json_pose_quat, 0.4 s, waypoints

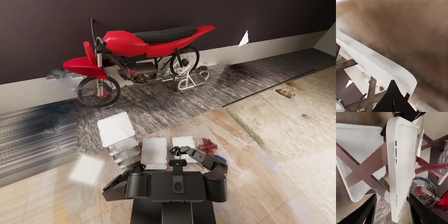R 377 3 199, 5 91 -41, 0 41 91, 49. L 295 273 27, 49 -56 -67, 11 80 -59, 0. Camera -123 65 1420, 64 -2 -77, -1 -100 2
{"right": {"position": [0.377, 0.003, 0.199], "rotation": [0.021, 0.011, 0.839, 0.543], "gripper": 0.049}, "left": {"position": [0.295, 0.273, 0.027], "rotation": [0.258, -0.026, 0.913, -0.314], "gripper": 0.000}}

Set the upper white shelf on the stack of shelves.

{"right": {"position": [0.379, 0.017, 0.192], "rotation": [0.023, 0.012, 0.819, 0.573], "gripper": 0.050}, "left": {"position": [0.291, 0.273, 0.024], "rotation": [0.248, -0.026, 0.916, -0.313]}}
